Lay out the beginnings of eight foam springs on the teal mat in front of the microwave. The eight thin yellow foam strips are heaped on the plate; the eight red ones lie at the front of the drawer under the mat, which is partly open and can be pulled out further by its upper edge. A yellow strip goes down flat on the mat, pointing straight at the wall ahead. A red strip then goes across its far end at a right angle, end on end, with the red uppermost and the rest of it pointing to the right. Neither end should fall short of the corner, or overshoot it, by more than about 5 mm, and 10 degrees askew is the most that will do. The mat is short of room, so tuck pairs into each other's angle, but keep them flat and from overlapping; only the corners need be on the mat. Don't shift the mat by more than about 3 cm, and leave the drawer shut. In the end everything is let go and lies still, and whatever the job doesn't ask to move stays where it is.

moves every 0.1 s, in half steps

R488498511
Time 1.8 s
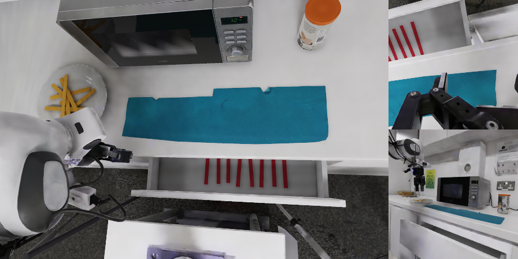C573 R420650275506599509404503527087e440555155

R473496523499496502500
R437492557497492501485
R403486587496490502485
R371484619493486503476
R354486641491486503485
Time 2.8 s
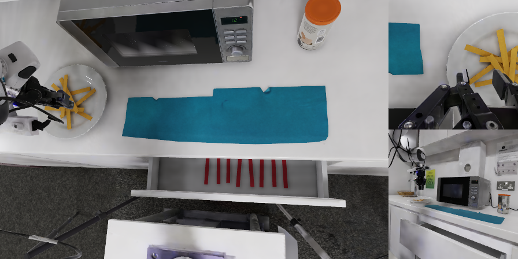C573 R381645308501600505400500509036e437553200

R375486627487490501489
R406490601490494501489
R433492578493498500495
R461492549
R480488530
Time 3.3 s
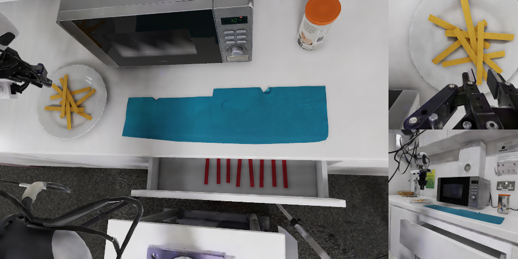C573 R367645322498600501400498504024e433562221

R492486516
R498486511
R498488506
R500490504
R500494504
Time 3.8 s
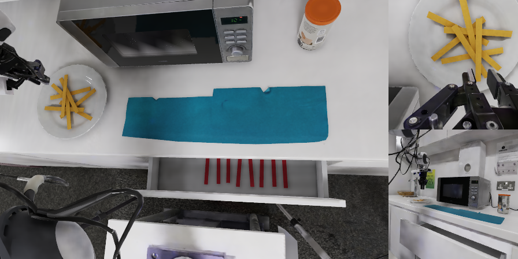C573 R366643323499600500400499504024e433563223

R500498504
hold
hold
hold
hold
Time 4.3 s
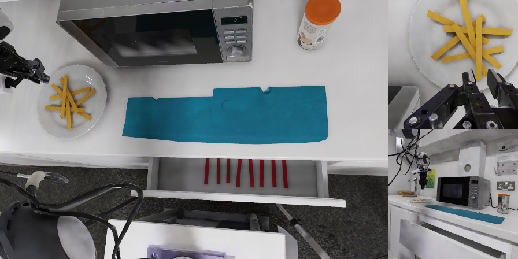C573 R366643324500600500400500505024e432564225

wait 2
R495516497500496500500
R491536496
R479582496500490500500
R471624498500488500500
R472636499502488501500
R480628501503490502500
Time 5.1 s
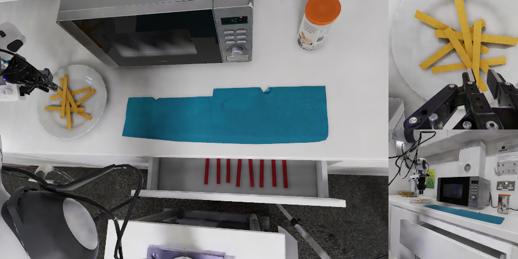C573 R362656323501600498400501501024e431567228

R491594503503494502500
R500562504505496503500
R504530505505498503500
R504512505506500502500
R507504504506500502500
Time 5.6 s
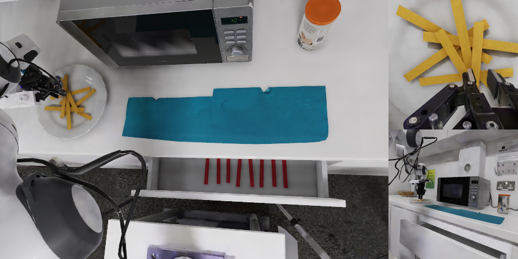C573 R360669323501600497400501498024e430570232

R507502504506500502500
R507502504506500502500
R507502504506500502500
R506504502
R507502497
R506498494
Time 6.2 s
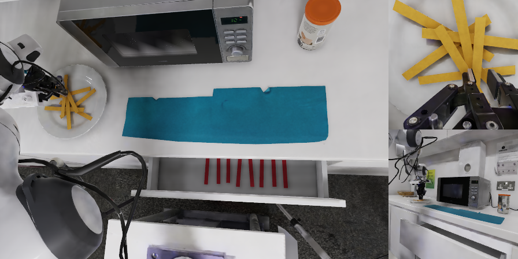C573 R361670324500600499400500498024e430570232

R506494494
R503494495
R501496498
hold
hold
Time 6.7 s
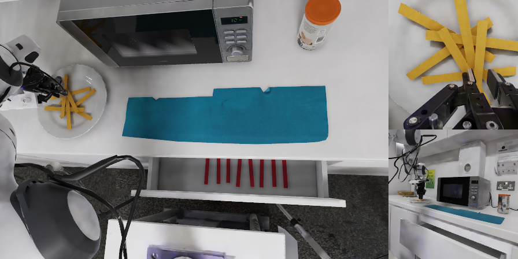C573 R361669323501600500400501498024e430569231

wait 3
R497502501
R497502501
R497502501
R497502501
R497502501
R497502501
R497502501
R497502501
R497506501
R497510501
R497514501
R497516501
R498518499
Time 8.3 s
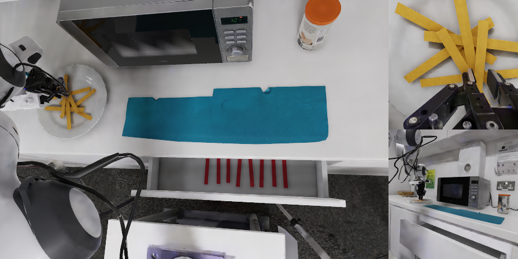C573 R361671323500600499400500498024e430570231

R500518500
R500518500
R500520500
R500500500
hold
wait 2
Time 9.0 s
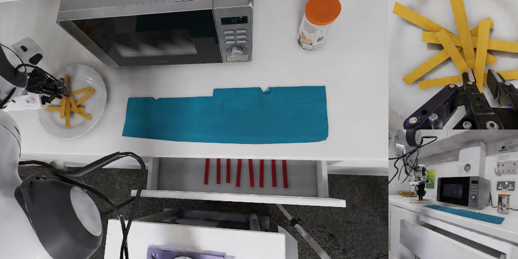C573 R361672323500600499400500498024e430570232

R500500500500500500476
R500500500500500500476
R500500500500500500479
R498500499500500500488
R498500499500500500488
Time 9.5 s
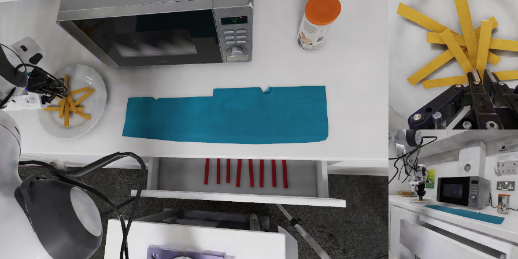C573 R361671323500600500400500498011e430570232

R498500499500500500488
hold
R500500500
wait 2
R501484498
R504466498
R533452486
R564440470
R621444452
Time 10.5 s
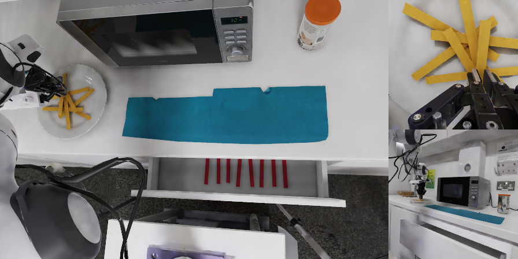C573 R363668323498600500400498498011e432567229

R670454436498502496490
R702468430
R715480432502504497490
R715488436
R713492440504504498490
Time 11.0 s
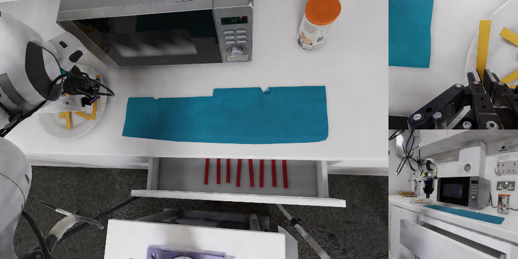C573 R398663316499600498400499499011e440557213

R708494444
R703494448
R698494451
R695494457503502499490
R692494460
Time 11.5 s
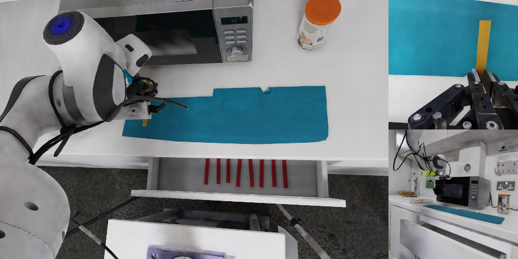C573 R437663310500600499400500501011e445553200

R690494463
R688494464
R685496467503502499490
R684496469
R685496472
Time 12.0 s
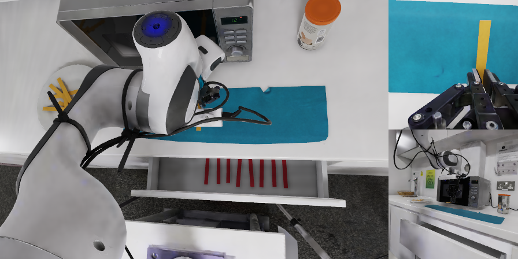C573 R471663306499600500400499503011e449552197

R685496474
R688498478498500499490
R692502486
R695508493
R688522493
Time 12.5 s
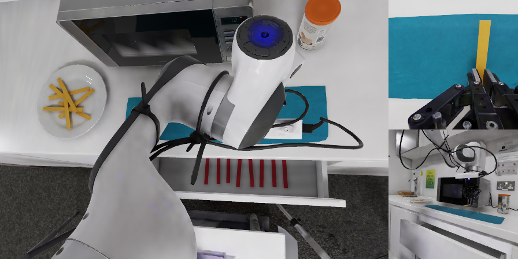C573 R510662299500600502400500505011e456553200

R681534493496500500490
R643548497
R610556502
R567552510
R535544516
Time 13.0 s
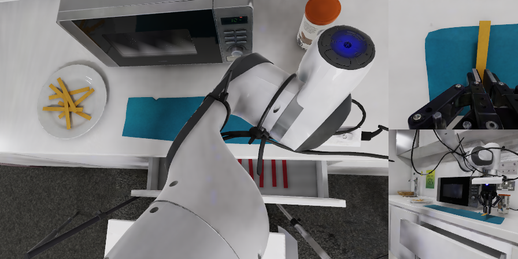C573 R533670296500600500400500505011e465557209

R517526518
R509510515
R506500513
R505498510
R505498510
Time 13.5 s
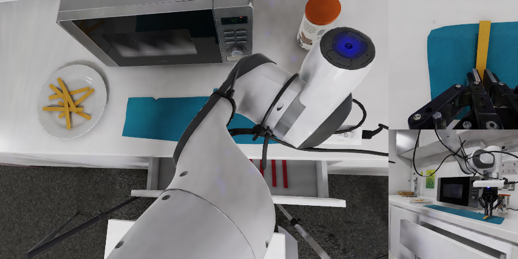C573 R534673297500600500400500505011e467559211

R503500509
R505500508
R501502506
R501502503
hold
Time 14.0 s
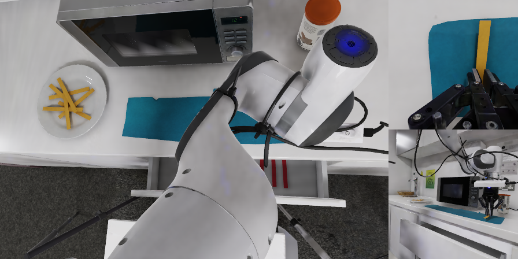C573 R535673298500600501400500505011e468559212

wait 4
R498498496
R498498496
R498498496
R498498496
hold
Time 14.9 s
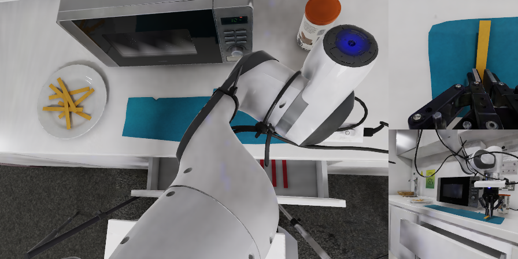C573 R535673298500600500400500505011e468559212

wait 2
R500504500
R501508503
R501514503
R501518503
R501524503
R502526504
R502528504
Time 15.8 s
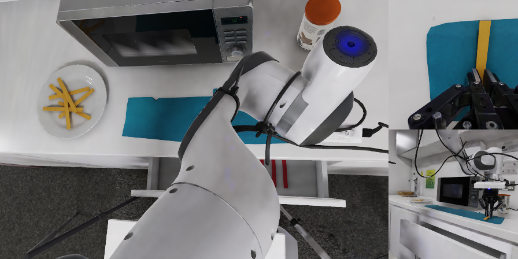C573 R535674298499600499400499505011e468559212

R504528505
R506526506
R500500500500500500490
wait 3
R500500500500500500514
R500500500500500500512
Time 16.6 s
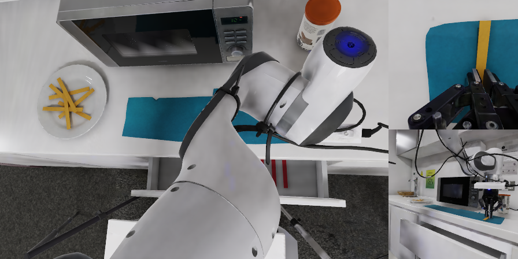C573 R534675298499600499400499505015e468560213

R500500500500500500512
hold
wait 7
R494486501
R490470501
R453446506500492500500
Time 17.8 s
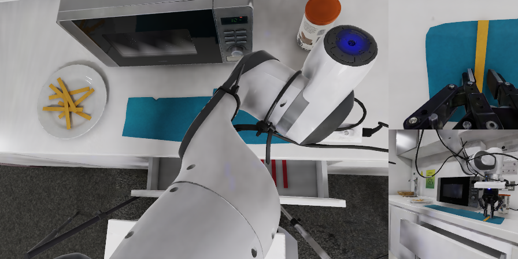C573 R534674298498600499400498504024e468559212

R418424509501486498500
R368426513501482498500
R334438510501480498500
R311462502500480496500
R305482496500484496500
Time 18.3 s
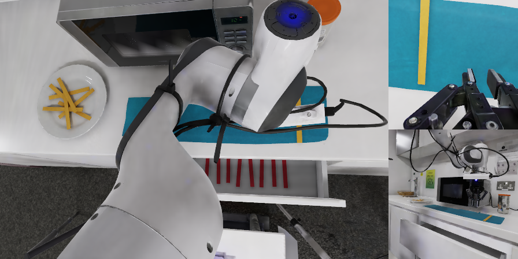C573 R509663304497600499400497491024e459555205

R306494491500486496500
R310500492500486496500
R315502495502486494500
R316502498503486495500
R318500502506486494500
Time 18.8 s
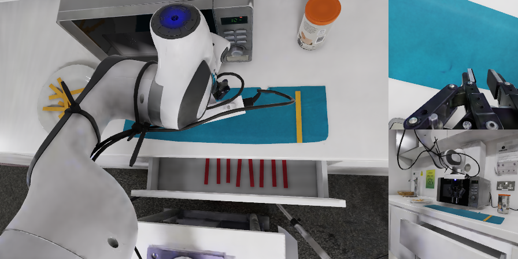C573 R472662305497600497403497477024e450552199

R319500504506486494500
R319500507508486495500
R320502510508486495500
R320504513507488497500
R321504516507490497500
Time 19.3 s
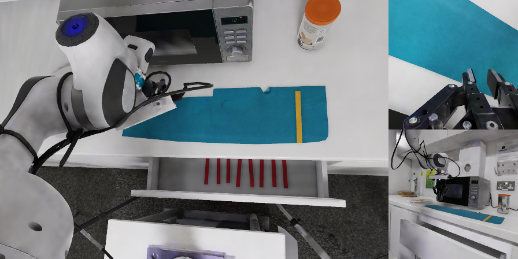C573 R436662306499600497407498463024e444552198

R319502522508490498500
R319504531507490500500
R319506538506488499500
R319510545506488499500
R321512553504484498500
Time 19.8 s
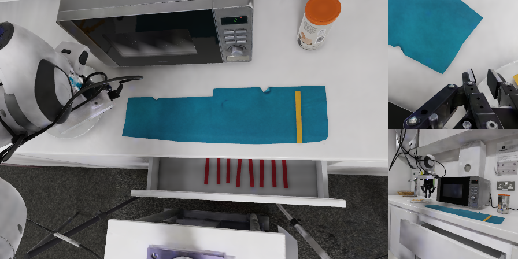C573 R404661307498600499411498454024e440553201

R321514560502482497500
R330524569502484497500
R339532572500488496500
R373544568500494496500
R401552562
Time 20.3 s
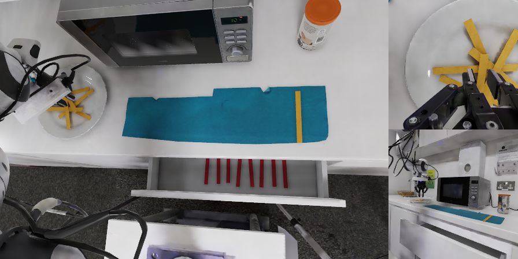C573 R371663316498600500418498443024e435561219

R440550549500504496500
R466544538502504494500
R485528526502506494500
R495514518503506492500
R499506513504504493500
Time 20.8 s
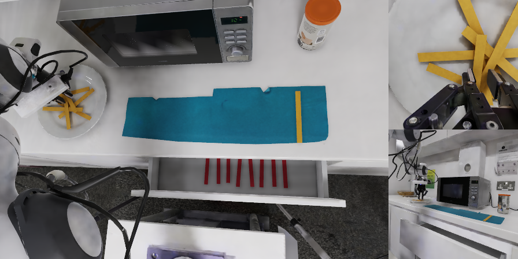C573 R365669320497600498418496443024e433566228

R498502511504504493500
R499504509504504493500
R499506509504504493500
R498506506504504493500
R500506504
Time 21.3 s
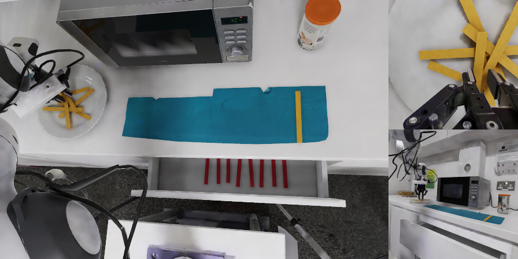C573 R365670321499600500417499444024e432567228

R500504504
hold
hold
hold
hold
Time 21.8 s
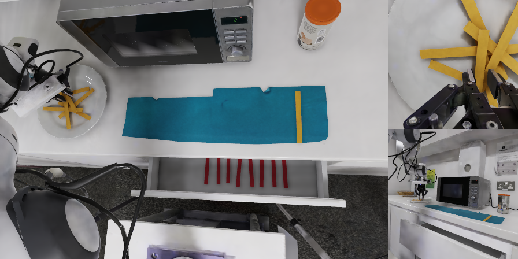C573 R365670321500600500417500445024e431567229

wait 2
R501504498
R503510502
R503514502
R502518501
R501520503
R499520502
R498520503
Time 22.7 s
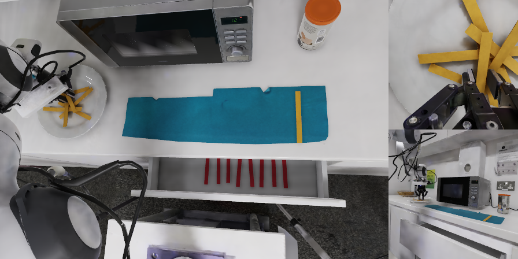C573 R365672321501600499417500445024e431568229

R498524503
R498528503
R500500500500500500500
hold
hold
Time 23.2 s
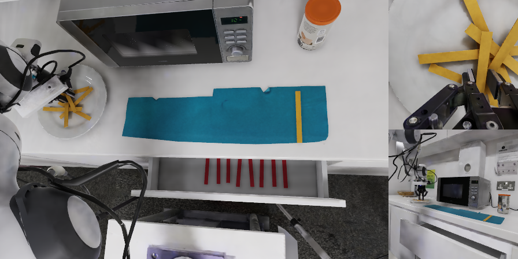C573 R365672321501600499417501444024e431568229

hold
hold
hold
R501502498500500500476
R501502498500500500476
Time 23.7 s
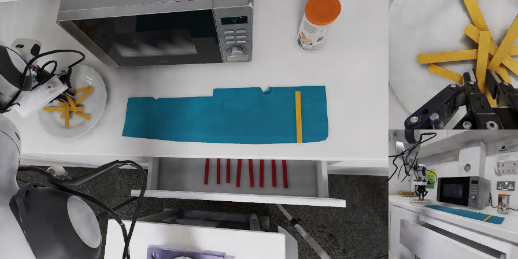C573 R365672321501600499417501444016e431568229

R501502498500500500479
R501502498500500500488
R501502498500500500488
R501502498500500500488
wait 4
R503484499
R504466498
R535450482500504500490
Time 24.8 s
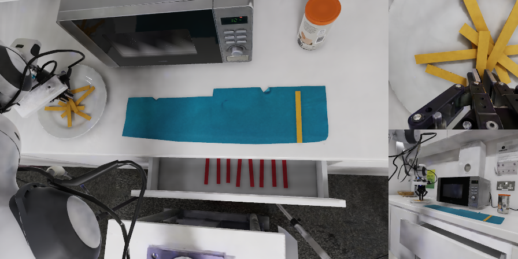C573 R365672321501600499417501444011e431568229

R564436467500510500490
R616438449499516502490
R658448428501518503490
R690462423501522503490
R705474423503524502490
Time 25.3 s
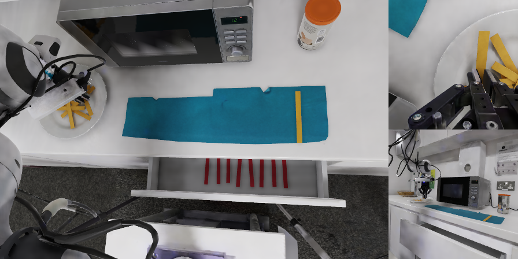C573 R388665315503600497411501455011e437559217

R704482431505522503490
R699488438507520504490
R693490444508516505490
R690490449508514505490
R688490452508514505490
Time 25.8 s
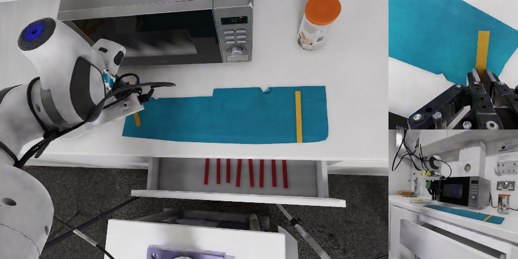C573 R428664307503600496405502469011e443553200

R686490458508514505490
R684490462508516505490
R682490465508516505490
R680490468508516505490
R680492471508516505490
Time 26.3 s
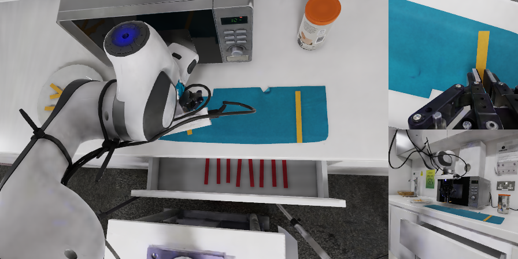C573 R465664300502600496402501482011e447551194

R682492472509516504490
R684494476509516504490
R685494479509516501490
R689496484509516501490
R692498490507514500490
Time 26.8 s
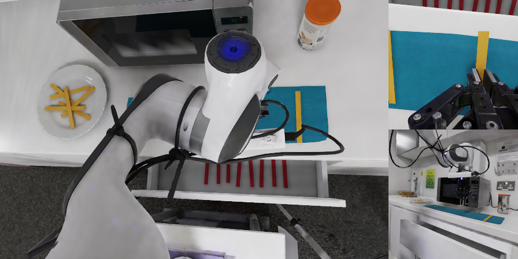C573 R497663292500600498400500495011e452551193

R697504496506512499490
R691520499504510500490
R684536502503508499490
R648550507
R615558514
